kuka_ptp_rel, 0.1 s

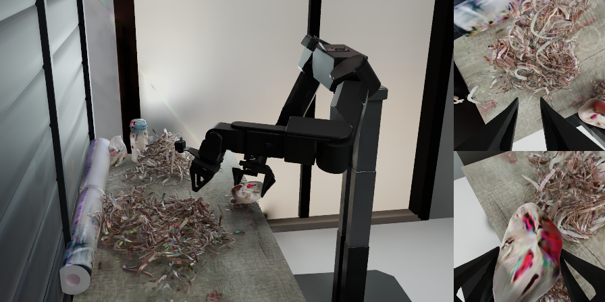R joints -25 -1 65 -97 -19 -10 67, 324 178 117, 34 55 -76, 86 -51 1, 91. L joints 55 -60 -57 87 74 -1 -69, 501 363 227, 34 -16 -93, -39 -92 1, 35. Camera 572 1780 848, -10 -93 -34, -99 11 0

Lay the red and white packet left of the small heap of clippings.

R: PTP_REL {A1 0.17, A2 -0.15, A3 0.18, A4 1.11, A5 0.00, A6 0.15, A7 -0.52}
R: GRIP(50.7)
L: GRIP(36.4)
